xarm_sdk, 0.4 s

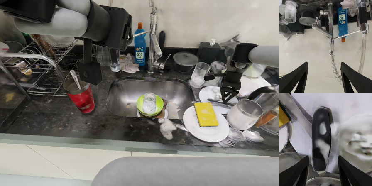R 489 -333 51, -24 -2 -97, 85 -48 -20, 45. L 390 108 384, 75 -33 -57, 40 91 1, 50. Base. Camera 62 60 529, 69 1 -72, 0 -100 -1
right.set_servo_cartesian([489.3, -332.7, 51.5, -168.3, 7.9, 62.2])
right.set_gripper_position(424)
left.set_servo_cartesian([389.8, 108.3, 383.8, 178.9, 54.9, 155.3])
left.set_gripper_position(469)
base.move(0.0, 0.0, 0.0)

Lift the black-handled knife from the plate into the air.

right.set_servo_cartesian([482.5, -333.2, 28.6, -168.1, 8.1, 62.0])
right.set_gripper_position(0)
left.set_servo_cartesian([389.8, 108.3, 383.8, 178.8, 54.9, 155.1])
left.set_gripper_position(472)
